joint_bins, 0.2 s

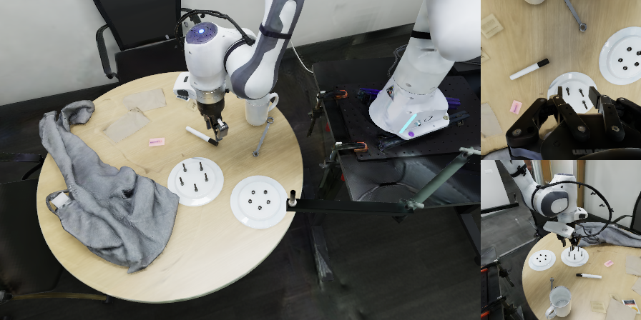R joints -22 31 14 -128 -19 158 -16, 531 -52 176, -1 0 -100, -39 92 0, 51. Camera 546 524 925, -9 -53 -85, -99 16 0

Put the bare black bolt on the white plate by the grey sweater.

done
